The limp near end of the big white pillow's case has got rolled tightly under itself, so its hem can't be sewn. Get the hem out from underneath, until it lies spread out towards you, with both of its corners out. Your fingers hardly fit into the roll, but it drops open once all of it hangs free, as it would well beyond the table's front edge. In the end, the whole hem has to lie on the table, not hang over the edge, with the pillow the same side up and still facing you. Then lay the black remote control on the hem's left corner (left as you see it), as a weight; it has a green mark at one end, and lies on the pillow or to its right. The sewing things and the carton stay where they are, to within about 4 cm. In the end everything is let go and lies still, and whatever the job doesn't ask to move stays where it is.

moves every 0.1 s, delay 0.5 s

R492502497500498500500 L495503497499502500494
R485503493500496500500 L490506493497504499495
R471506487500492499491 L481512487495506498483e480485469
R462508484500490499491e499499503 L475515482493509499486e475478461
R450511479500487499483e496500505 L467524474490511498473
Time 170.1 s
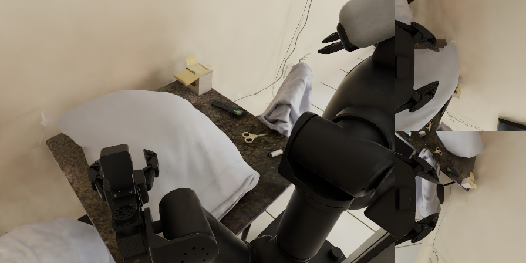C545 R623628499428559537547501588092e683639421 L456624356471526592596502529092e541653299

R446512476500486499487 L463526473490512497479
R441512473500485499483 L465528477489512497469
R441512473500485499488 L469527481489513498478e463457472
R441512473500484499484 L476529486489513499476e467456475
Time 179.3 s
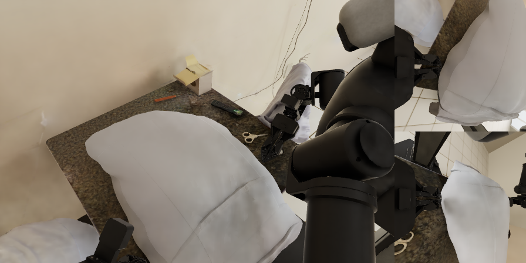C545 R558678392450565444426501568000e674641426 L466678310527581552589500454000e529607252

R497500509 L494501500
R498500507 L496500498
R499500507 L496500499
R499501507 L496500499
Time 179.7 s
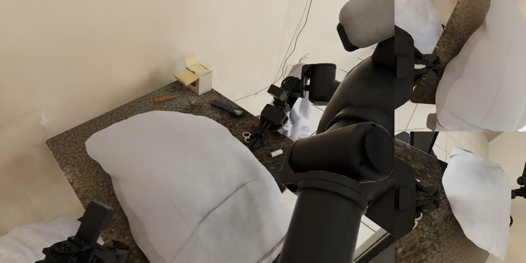C545 R550678404446567450433501574000e667643428 L456677318527581552589500454000e518605257

R499501507 L496499499
R499501505 L497499499
R500500503 L498500499
R500500502
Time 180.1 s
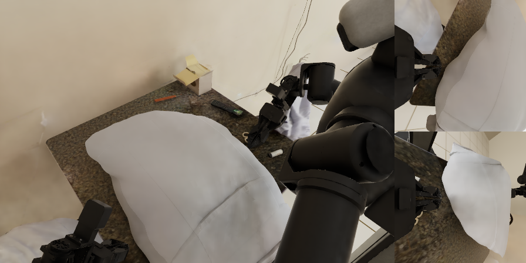C545 R549677405445568451434500575000e666643429 L455678318527581551589500454000e517605258

hold
hold
hold
R497501497 L503500502
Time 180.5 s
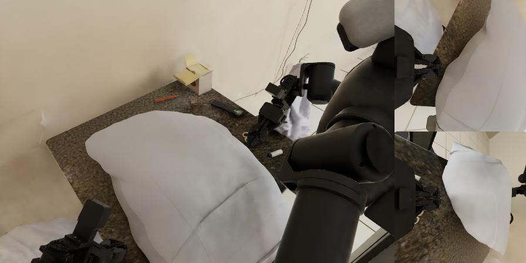C545 R549677406445568452434500575000e666643429 L455677318526582552589500454000e517605258

R494501493 L507501505
R489501484 L515502510
R485501479 L520503512
R481502473 L525503515
R479503471 L528503518
R481501471 L528503517500502499500
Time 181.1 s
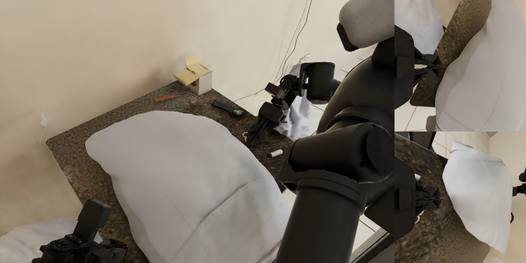C545 R548678407444568453435500576000e664643428 L455678319526582552589500455000e517605258

R484500473 L526503514
R488500480 L519502510
R492499484 L516502508
R495497488 L512501505
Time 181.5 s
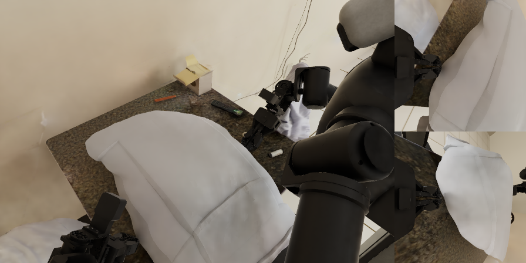C545 R541679399444569454436499577000e658646427 L462679324525582552590501456000e522606255

R496495490499498502500 L511500504
R497495492 L509500503
R498495493 L508500503
R498495492 L508500503
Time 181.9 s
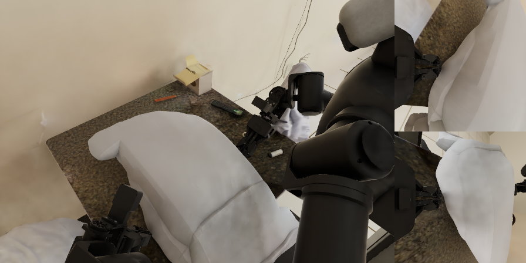C545 R536681393445569454436500577000e651648424 L468679328525582551590501456000e526607253

R498495492 L508500503
R498495492 L508500503
R498495492 L508500503
R498495493 L508500503
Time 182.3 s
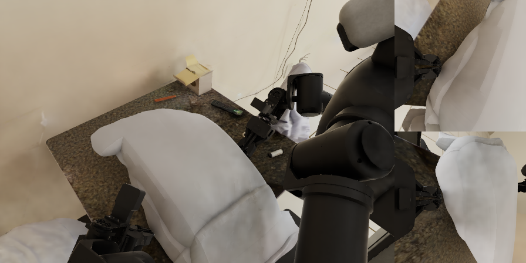C545 R535681392445569454436500577000e650648424 L469680329525582551590501456000e526607253

R498495492 L508500503
R498495492 L508500503
R498495492 L508500503
R498495492 L508500503
R500495490 L510500501
R503494487498497501500 L512500498
R508494481498496501500 L516499494
R512495477498496501500 L518499490
R516495472498496502500 L520499487
R518495471499496502500 L522499485
R519494470499496501500 L523499484
R518494470498496501500 L523499483
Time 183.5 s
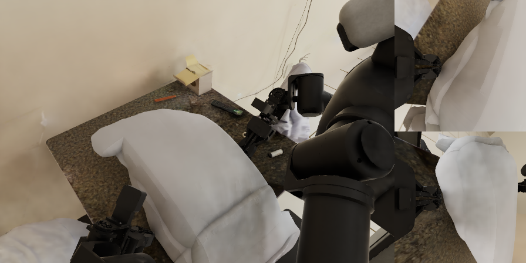C545 R536680391445569453435500576000e651648424 L470680328525582551590501456000e528607252

R516494472498496502500 L520499486
R514495476498496502500 L518499488
R509494481498497502500 L514499492
R506494485 L512499495
